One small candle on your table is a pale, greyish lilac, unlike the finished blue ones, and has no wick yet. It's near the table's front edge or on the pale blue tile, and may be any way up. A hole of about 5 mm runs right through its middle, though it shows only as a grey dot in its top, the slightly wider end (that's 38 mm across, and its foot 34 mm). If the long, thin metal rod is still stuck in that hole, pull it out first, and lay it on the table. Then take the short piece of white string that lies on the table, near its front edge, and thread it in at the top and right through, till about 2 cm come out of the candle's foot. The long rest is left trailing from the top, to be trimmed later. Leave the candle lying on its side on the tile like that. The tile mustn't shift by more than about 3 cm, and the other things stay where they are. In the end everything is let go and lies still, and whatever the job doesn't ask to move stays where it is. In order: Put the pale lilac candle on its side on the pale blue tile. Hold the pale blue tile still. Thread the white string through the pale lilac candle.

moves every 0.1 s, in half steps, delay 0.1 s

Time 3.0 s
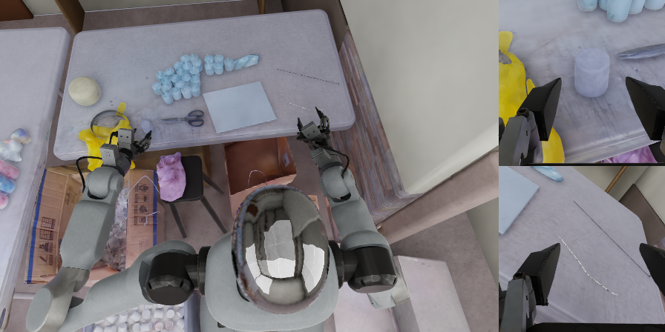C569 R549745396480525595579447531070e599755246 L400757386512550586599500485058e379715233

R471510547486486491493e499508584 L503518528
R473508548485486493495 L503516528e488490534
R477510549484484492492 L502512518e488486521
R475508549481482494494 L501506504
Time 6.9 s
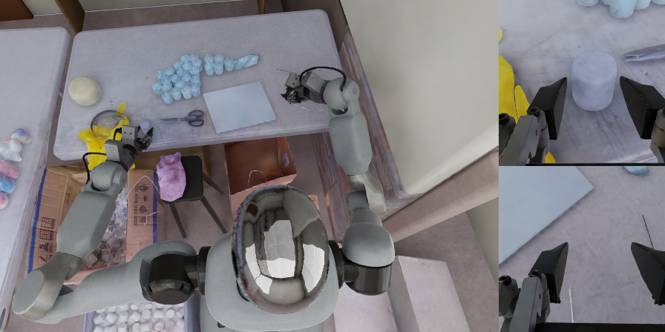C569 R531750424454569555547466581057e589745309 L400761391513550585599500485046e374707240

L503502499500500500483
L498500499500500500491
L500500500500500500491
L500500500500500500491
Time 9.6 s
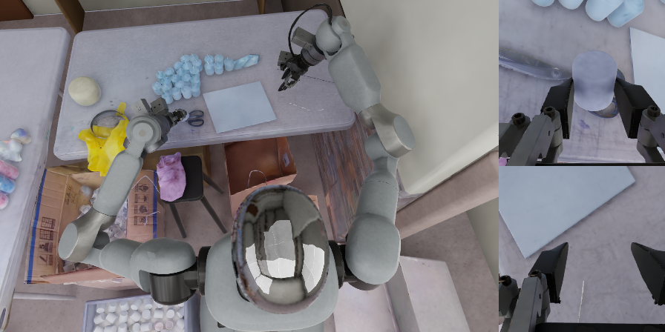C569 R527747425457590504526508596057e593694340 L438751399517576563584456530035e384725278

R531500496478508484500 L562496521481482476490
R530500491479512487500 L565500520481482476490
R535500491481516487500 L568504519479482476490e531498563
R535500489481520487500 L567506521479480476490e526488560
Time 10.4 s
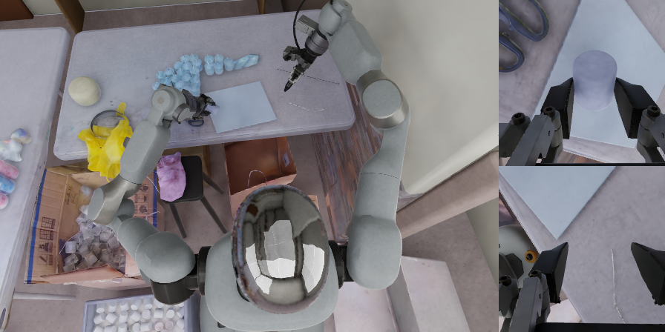C569 R533744421462592486548532582057e581662344 L465753406532584544552445565035e398727303

R545508486492524487500 L562510521479482476490
R548510484493524489500 L566512518479482476490
R545512486497522490500 L565512520479480476490
R537512483498518493500 L565512520479480474490
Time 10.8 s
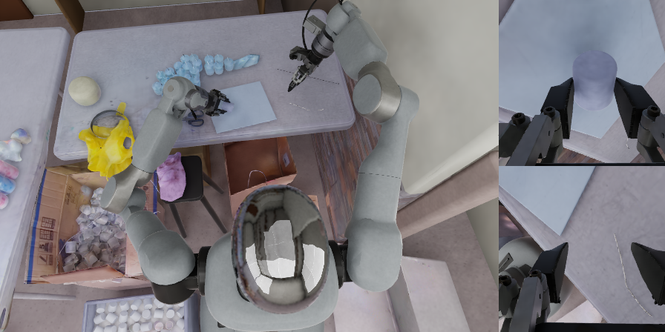C569 R539743419462592488562535570057e576649341 L479755409542583536533449579035e406728310

R529510482499514496500 L563510519479482474490
R517508487499508497500 L536508512488488485490
R512506489 L530506510489490488490
R508506494501502498500 L536506512488488485490
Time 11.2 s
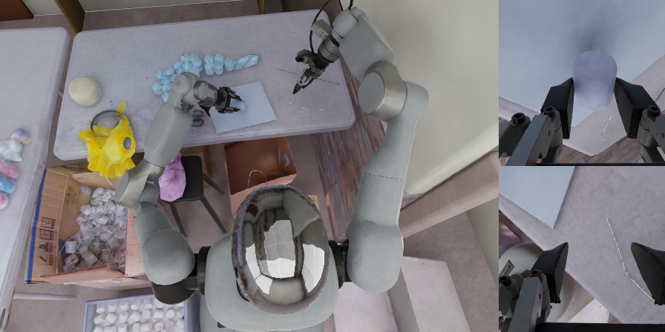C569 R543744417463592491568534565057e577642339 L490757412550581531517455588035e414731315

R508504496e491484495 L539506511488490485490
R506504496503502499500e487484495 L527506509491492490490
R506506496 L520508509494494494490
R504504495 L519508506496496494490e527516501
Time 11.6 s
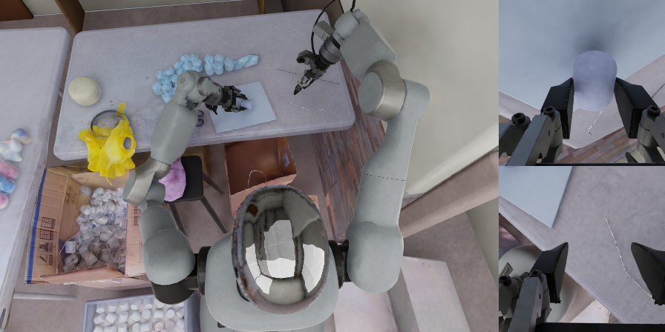C569 R544744416463593493569532564057e576640338 L496758413555579528508461592035e419732316

R501504498 L513508505496496494490e525518500
L512508502496496494490
L505510504
Re482498502 L503512503
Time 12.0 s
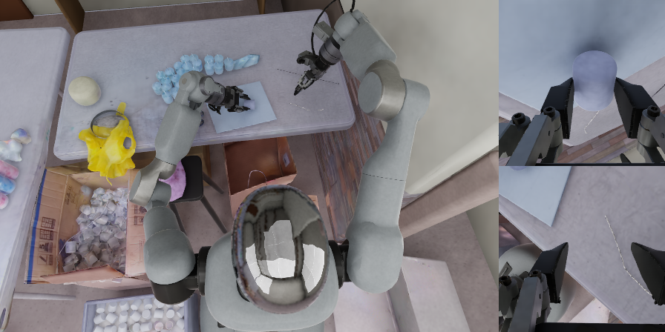C569 R544745416463593493569532564057e575640338 L499760414557578528505463593035e422735317

Re480498502 L502514501
L502510501
L502506501
L502506501
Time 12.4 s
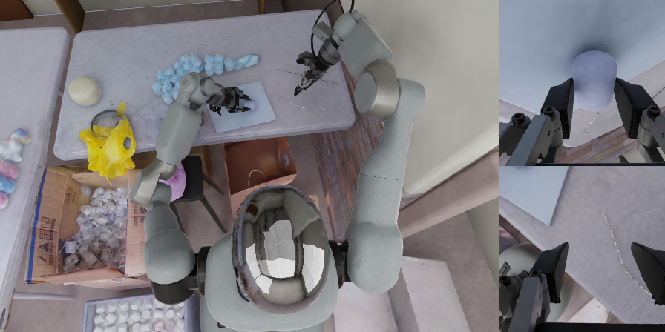C569 R544745416464593493570532565057e574639338 L499761414557577528504463593035e423735316

L502506501
L500506500
L501506498
L501506498
L500506500
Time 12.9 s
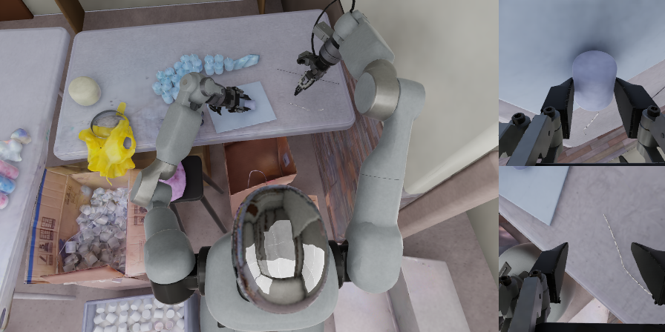C569 R544745416464593493570532564057e574639338 L499761414557577528504463593035e423735316

L499506497
L499506497
L499506497
L499504497
L499504497
R508510496509494503494 L500502500500500500515
R513520492520486505494 L499500502500500500515
R520526486521484505490 L500498500500500500512
R515528482521482505493 L501490503
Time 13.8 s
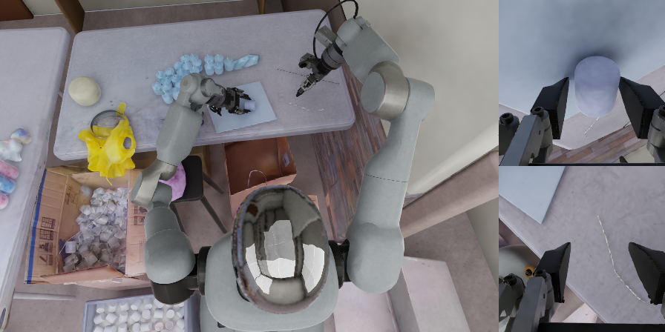C569 R546747416462593500564526572052e577636336 L499762414557577528504463593047e423735316

R517528482522482503491 L492472497504506506500
R517528482522484503494 L484454492509510510500
R513528486523484506490e560498480 L487446494516514514500
R513530486521484505493e561504481 L496454488519518519500
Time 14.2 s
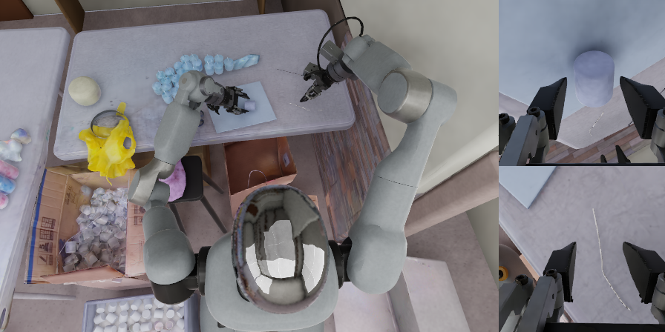C569 R549753414459591511553513584042e584633332 L496759413554580528511461591049e421734317

R509538486517486506484 L508466488520520522500
R506546487516488503487 L509476492523520520500
R510550489512492502483 L511484491521522520500
R509546486508494503489 L511484491521520520500e475466511
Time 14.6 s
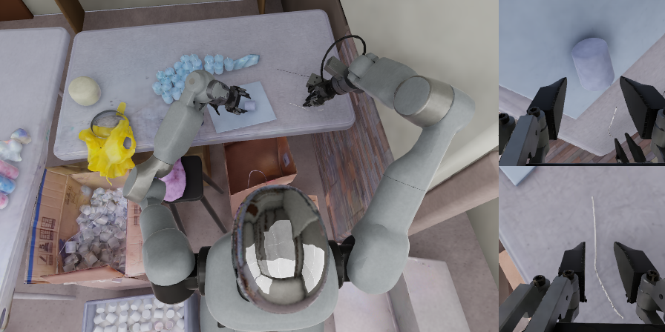C569 R551760412455587519544503590025e593635330 L497755410545583531530453583049e418730318

R506528494504498501493 L508482496513512513500e473464510
R506520496 L508486494513512513500
R504514499 L513488494517518518500
R504516501e512516502 L519488487520522522500
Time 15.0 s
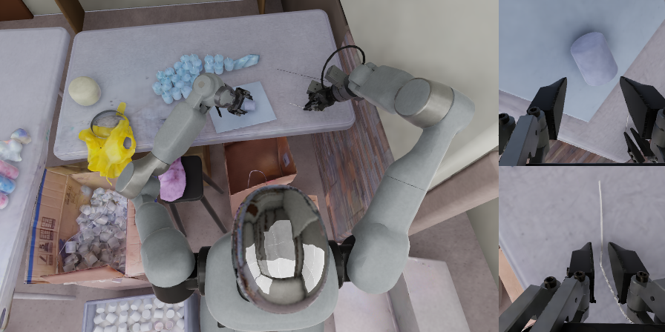C569 R552765411454586521542501591017e594637331 L498755409538585535544450574049e415725320

R504516501e514516503 L518486489521520520500e479460512
R502512501 L513488492513512511500e473458510
R502508501 L506486496511510510500
R504508499 L510488495514514513500
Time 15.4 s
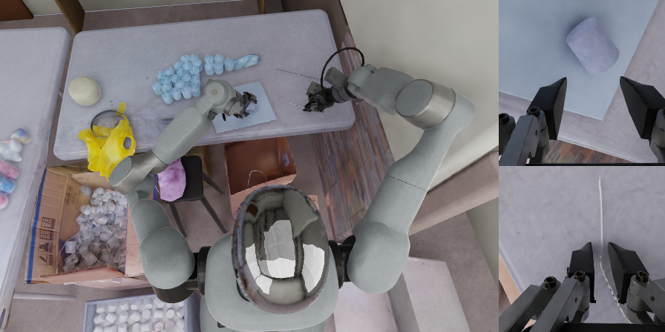C569 R552766411454586521542501591017e596639331 L501755407532586540558449563049e412720321

R504508499 L513488492513514513500
R505508498 L513488492513514513500e485458512
R503508497 L515486494516516516500e484450516
R503506497 L508488494513512513500
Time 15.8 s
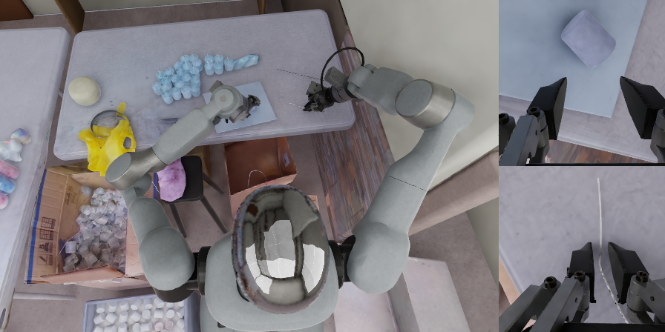C569 R552766411454586521543501591017e596639331 L503755405527585545569450553049e411716323

R503506497 L508488496505506504500
R503506497 L504488501
R503506497 L501488503
R503506497 L501490503
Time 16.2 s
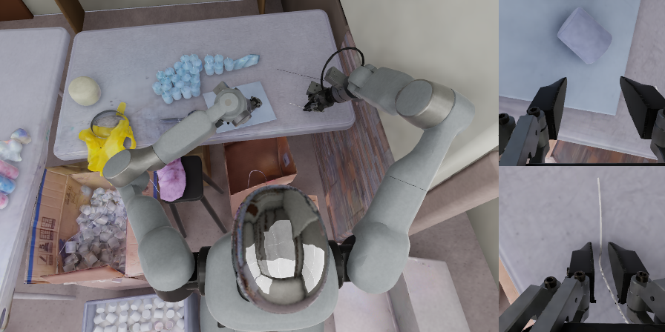C569 R552766411453586521543501591017e596639331 L503754405525585547573452549049e410713324

R503506497 L504490501
R503506497 L502490501
R503506497 L502494501
R503506497
R503506497
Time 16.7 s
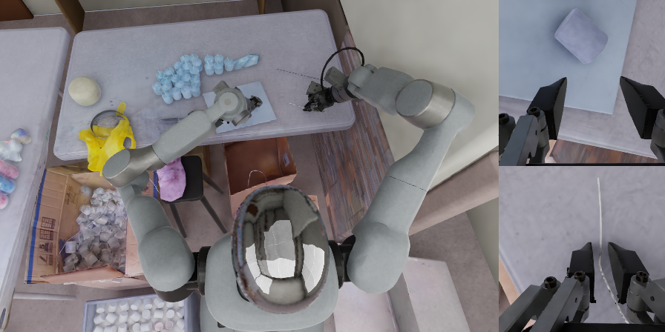C569 R552766411453586521543501591017e596639331 L504753405526584547573451548049e410712324

R503506497
R503506497
R503506497
R503506497
R506504496 L505500498508508509500
R508500494 L509500492514514515500
R508504494 L516502484516520520500
R508508496 L518502483518522523500e497462514
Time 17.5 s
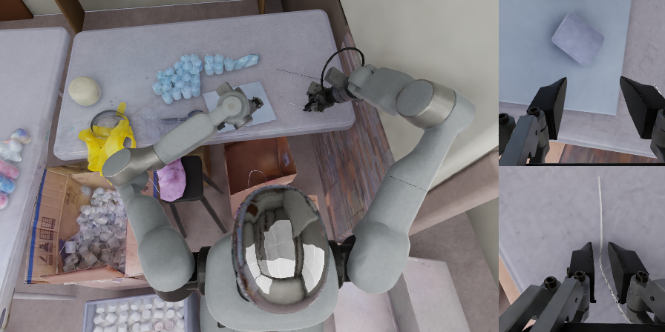C569 R552766411454586521543501591016e596639331 L504753404522583551579454540049e410711325

R505508498498500499484 L521500482519522524500e499456516
R505508498498500499484 L513500486519520524500
R506506500501500498491 L514504484518522523500
R506502500 L518502483518522523500
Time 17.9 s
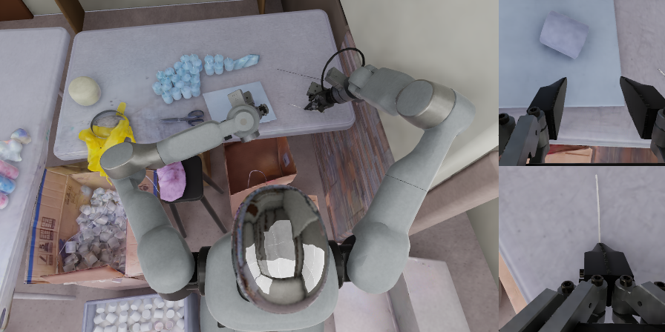C569 R552767411453586521542501591000e596639331 L507753402517579559591464522049e410704327

R505502498 L519500481519522524500e509468516
R505502498 L519502481519522524500e509464516
R505502498 L516502484519520524500
R505502498 L517504482518520523500
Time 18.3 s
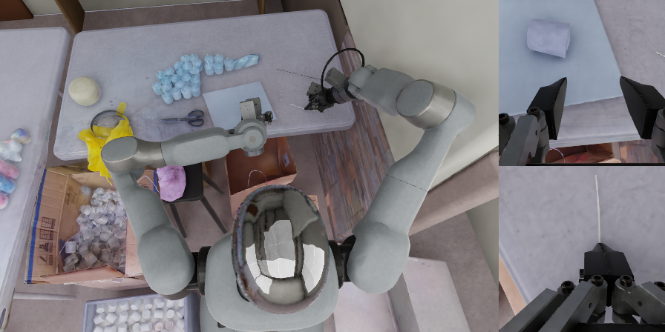C569 R552767411453586521542501591000e596639331 L510753399514572568597478504049e412699330

R505484498 L517502482516520522500
R505468498 L516502484514518520500
R499462504 L512502489512514515500e511472512
R498466506 L508504490508512513500e509470511
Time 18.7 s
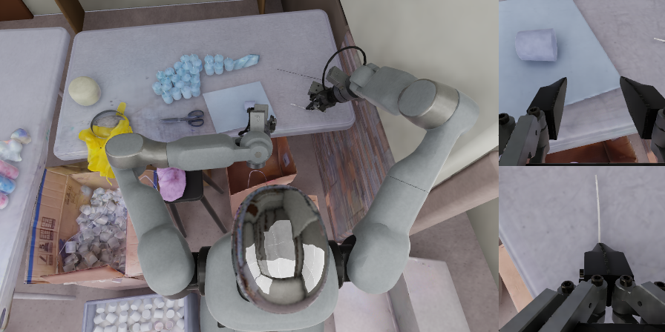C569 R553764410454587521542501591000e596637330 L513753397513566574599492489049e414697332

R497472503 L506498494509510511500
R497472503 L510502491508508509500
R497476503e514494490 L507504492506508508500
R497478503e514496490 L506502494506508508500e510480508
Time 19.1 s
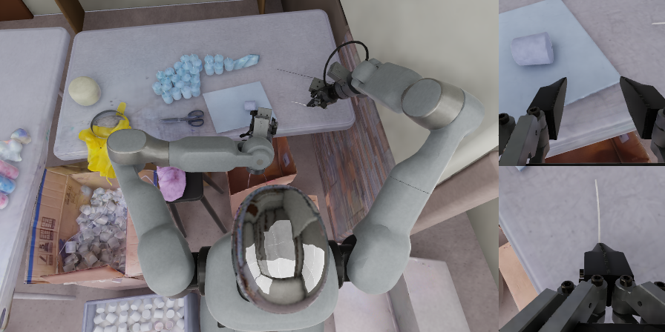C569 R553760410455587521542501591000e597634328 L514753396513563577599500483049e416693333

R494480504 L504500495504506506500e510476508
R492484504 L509500492509510511500
R494490504 L512502489513514517500
R494494504 L510504489509512511500
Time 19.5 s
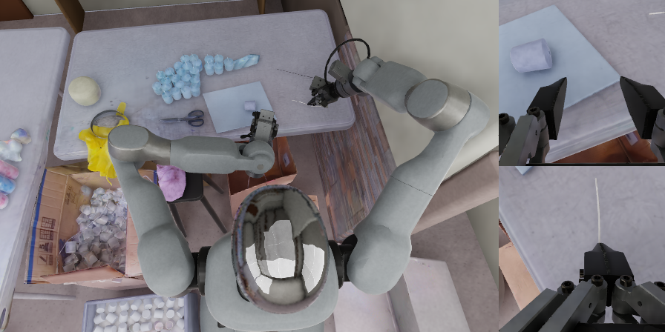C569 R553758410455587521542501591000e598634327 L515753395513559580597509477049e417689334

R496494505 L504502493502504505500
R496494505 Le505490504
R495494502
R497496501
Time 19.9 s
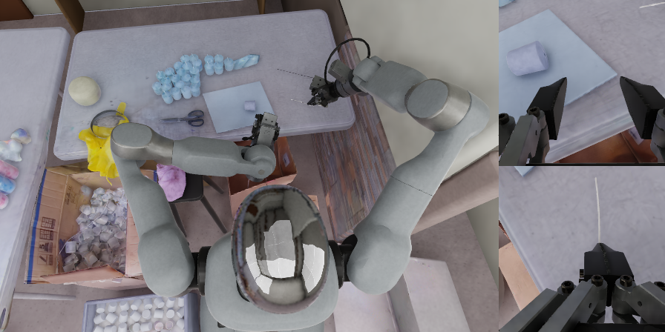C569 R553757411454587521542501591000e598634327 L516753394514557581596513475049e418688335

R497496501
R497496501
hold
hold
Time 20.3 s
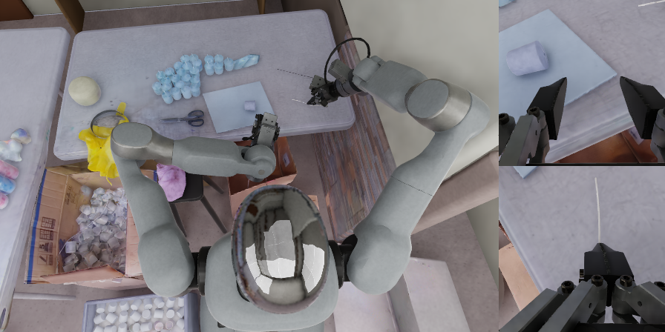C569 R553757411454586521542500591000e598634327 L516753394514558581596513474049e419688335

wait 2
R478496501498490499500
R456492500498480499500
R437490506501472498500
R431490504501470496500
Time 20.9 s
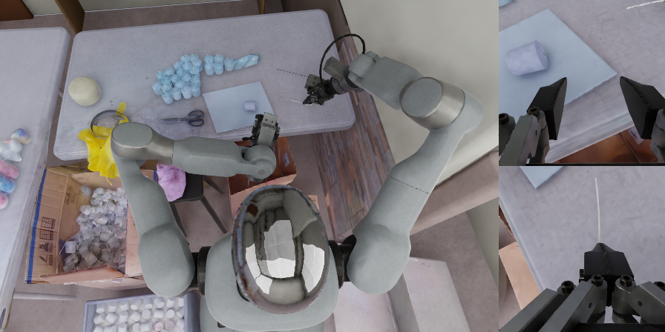C569 R547755410452587515534502594000e595634329 L516753393514558581596513474049e419688335

R454494505501480496500
R456496506501480498500e486518516
R454498503501478498500e485524518
R452496505500482500500
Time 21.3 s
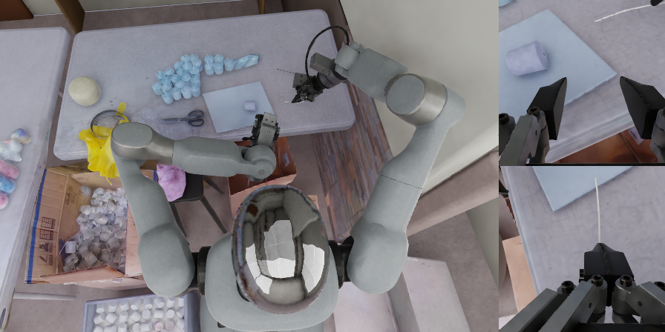C569 R537754410452588507517501598000e589636332 L516753394514558581596513474049e419688335

R462500506501488498500
R469508504501494498500
R472508501e497514508
R483508501e506514506
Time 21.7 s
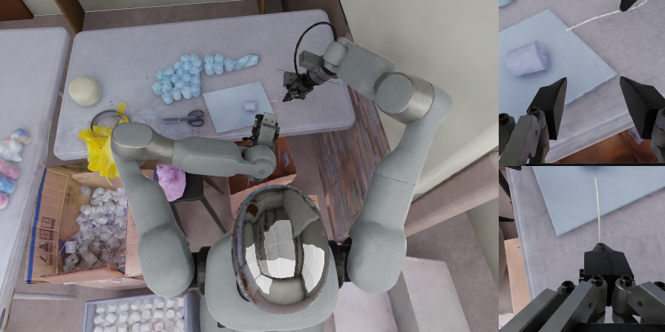C569 R529754411452588504510501599000e585639335 L516753394514558581596513474049e419688335

R486506504
R490508505
R489510502
R485510501
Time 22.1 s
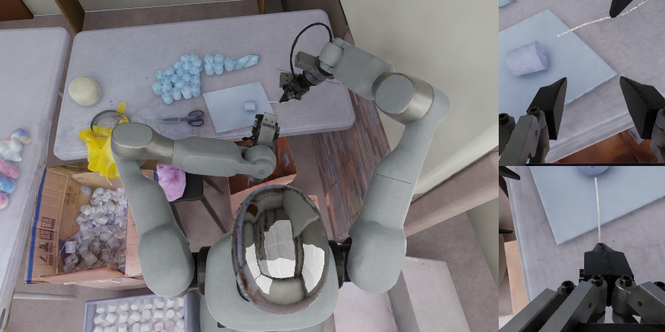C569 R526755411452588504510501599000e586640336 L516753394514558581596513474049e419688335

R485508501
R487508502e505514504
R492506504e509512503
R497504503
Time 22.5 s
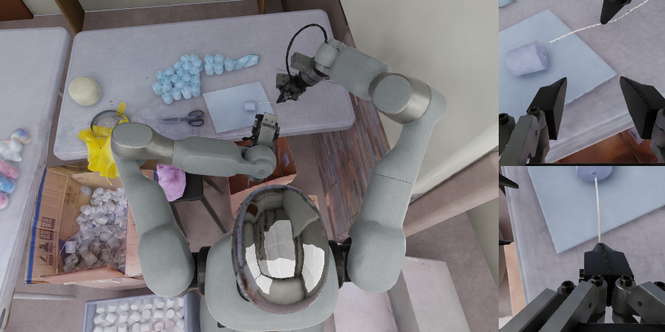C569 R523756411452588504510501600000e585641336 L516753394514558581596513474049e419688335

hold
R504502501
R504504501
hold
hold
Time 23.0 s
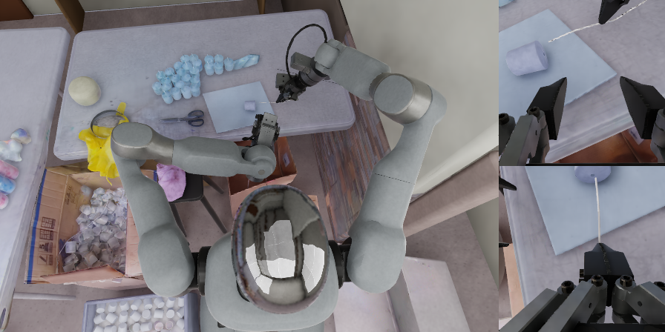C569 R523756411452588504510501599000e586642337 L516753394514558581596513474049e419688335

hold
hold
R498508499
R496514499
R494516498
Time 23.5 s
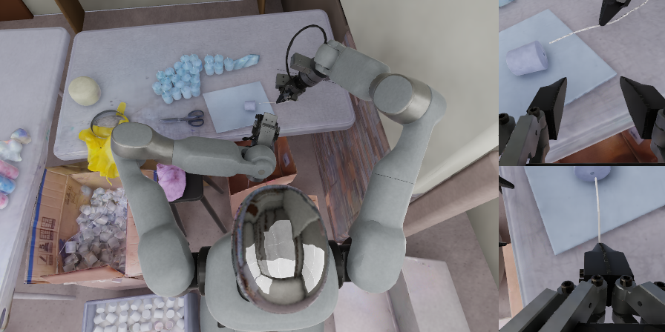C569 R523757411452588504510501599000e586643337 L516753394514558581596513474049e419688335

R492514499
R492508499
R487502500e508512503
R483500501e508512503
